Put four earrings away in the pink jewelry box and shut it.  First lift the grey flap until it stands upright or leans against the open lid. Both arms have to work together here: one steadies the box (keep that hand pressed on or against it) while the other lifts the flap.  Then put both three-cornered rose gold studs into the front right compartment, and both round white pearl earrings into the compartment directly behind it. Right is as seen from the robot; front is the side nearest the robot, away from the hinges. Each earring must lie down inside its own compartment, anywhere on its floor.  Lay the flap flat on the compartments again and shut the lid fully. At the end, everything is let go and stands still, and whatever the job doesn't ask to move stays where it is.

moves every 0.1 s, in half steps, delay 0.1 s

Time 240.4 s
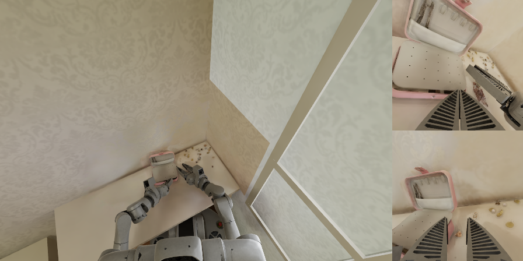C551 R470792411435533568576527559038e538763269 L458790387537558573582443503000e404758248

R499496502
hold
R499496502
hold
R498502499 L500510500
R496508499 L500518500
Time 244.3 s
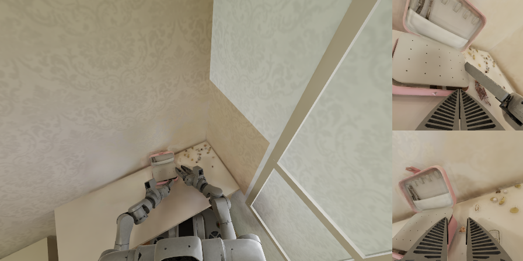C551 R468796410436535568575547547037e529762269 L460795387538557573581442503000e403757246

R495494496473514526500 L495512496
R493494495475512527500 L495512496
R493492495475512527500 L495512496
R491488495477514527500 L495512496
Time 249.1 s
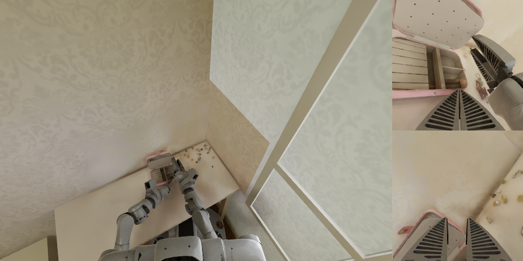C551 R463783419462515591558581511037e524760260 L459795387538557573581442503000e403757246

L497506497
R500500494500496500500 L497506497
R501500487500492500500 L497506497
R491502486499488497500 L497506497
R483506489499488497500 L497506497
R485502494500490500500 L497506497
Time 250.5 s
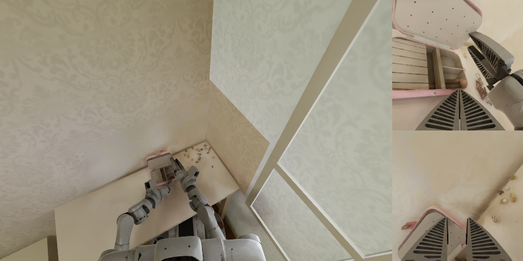C551 R460783420452515587557580517037e528761265 L459795387538557573581442503000e403757246

R494502498 L497506497
R496502499 L497506497
R497502497 L497506497
L497506497
L497506497
L497506497
L497506497
L497506497
L497506497
L497506497
L497506497
R513500488502492488500 L496476494499490502500
R526500476506486479500 L495448492499480502500
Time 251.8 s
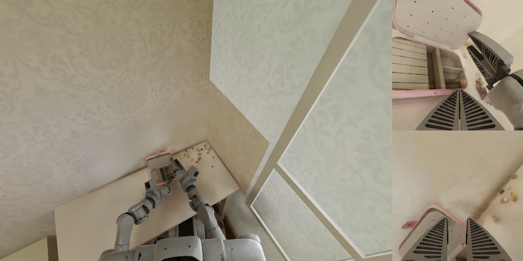C551 R460783419450516585558579519037e531762265 L458795387534558574582444506000e404757245

R532504478508484473500 L485438494511490504514
R527508485510482469500 L465448497520504510508
R525504490513480466495 L441470499521510517510
R526498495513480466495 L442480499521514517500
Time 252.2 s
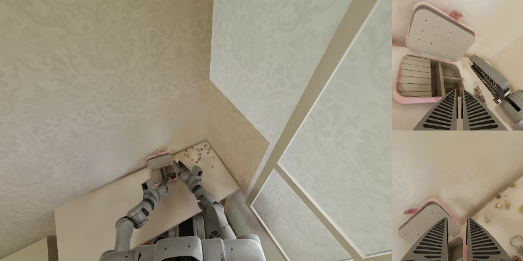C551 R465784415443521580569564532036e543763266 L452785386530552580586448501009e402754240

R524498494513482466495 L442486499521516519509
R523498492513482466500 L443488497521518519507
R522498487513480466500 L443488497521518519510
R525498486513480466500 L443490497521516519507
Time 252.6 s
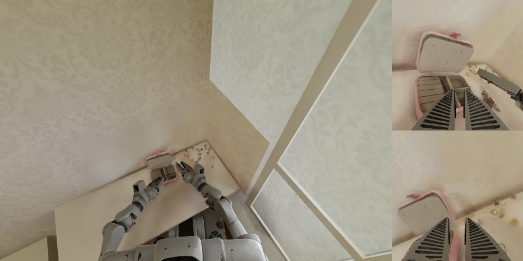C551 R470784411438530573577542548031e557762272 L439781386535542584591462481021e388743233

R524496481513480466495 L442490499521516519510
R523496479513482466495 L442488499521516517507
R522496476512482468500e549484517 L444486500521516517510
R518496475512480468500 L444486500521516517507
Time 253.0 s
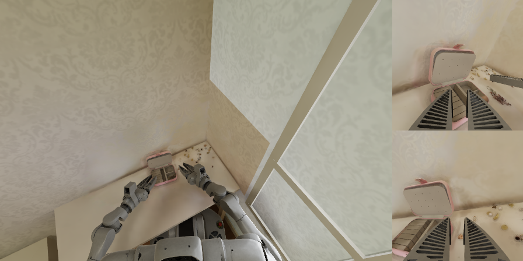C551 R474784407436537567577523560027e567759275 L429779386540535585591476467032e381736231

R520502476513480466500 L444486500521516519510
R519508477514482469500 L446486501521516517507
R512508485509488482500 L466488500513510509500
R504518495504496491500 L476490501510506508508
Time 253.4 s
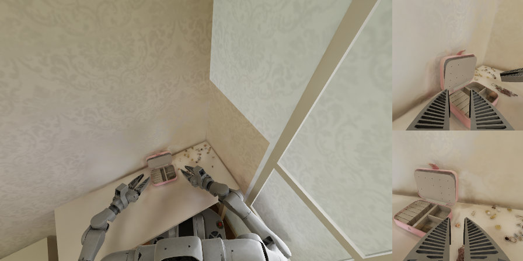C551 R477785402436545563571504570027e575756278 L419777386545529585589490456040e377731230

R499524502 L482490502510506508507
R500522506501500496500 L480490503509506505500
R500518506 L483488504507504505500
R500514506 L488488504507502505500
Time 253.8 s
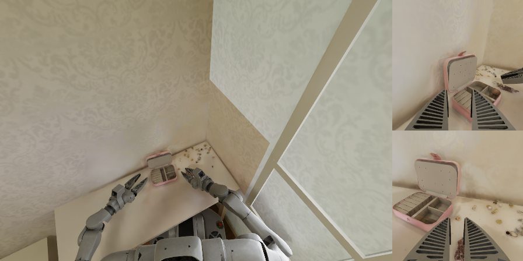C551 R477791401437547562571502570027e576755278 L416777386547527584588495453047e376730231

R500510504503498499500 L490490503505504504500
R499508502 L490492503505504504500
R500508504 L492490505505502504500e504506501
R499508504501500498500 L492488503506502502500e504508500
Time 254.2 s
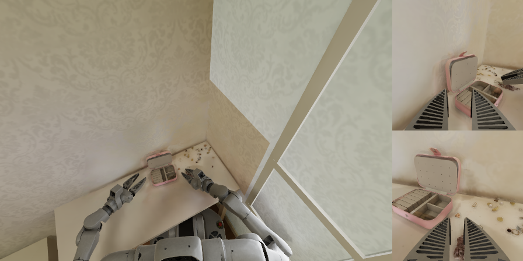C551 R477793402437547562570502571027e576755278 L415776386548526584587498451047e376730231

R499508504 L492490503
R500506504 L492490503504502501500
R500502504 L497490503
R499498504 L497492503
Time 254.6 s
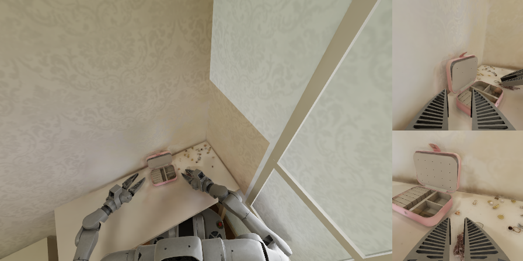C551 R477795401437547561570502571027e576755278 L414776386549525584587499450047e376731232

R499498504 L499492504
R499498504 L499492504
R499498504 L499494502
R499498504 L500496500
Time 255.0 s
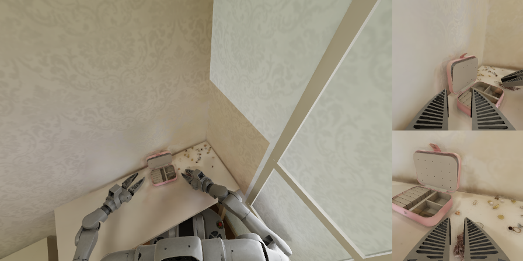C551 R477795402437547562570501571027e576755278 L413775386549525584587499450047e376731232

R500498504
hold
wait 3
R483504517
R467508530
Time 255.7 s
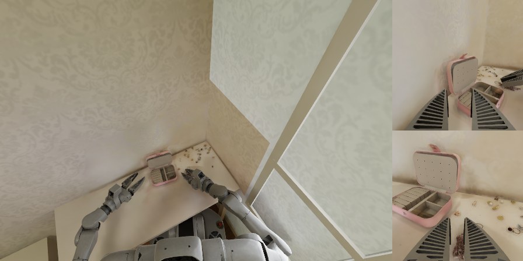C551 R475795403437547562570501571027e575756279 L413775386549524584586500450047e376731232

R477502527
R482502525
R479510522
R479508520
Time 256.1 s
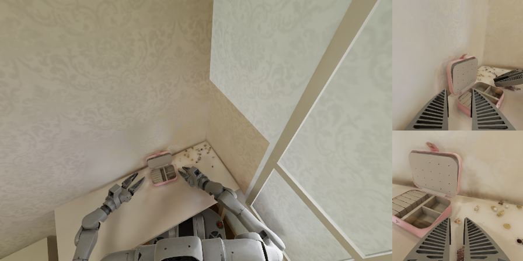C551 R470796408437547562570501571027e570757284 L413775386549524584586500450047e376731232

R485504518
R489508513
R493512508
R493510506
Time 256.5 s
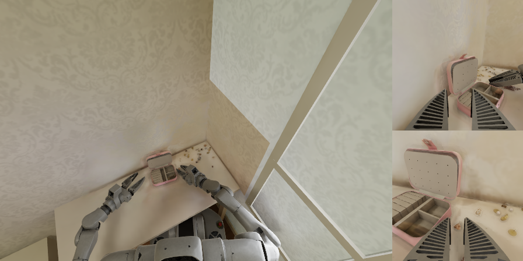C551 R468798411437547562571501571027e567758287 L413775386549524584586500450047e376731232

R493508506
R494506504
R497506501
R497506501
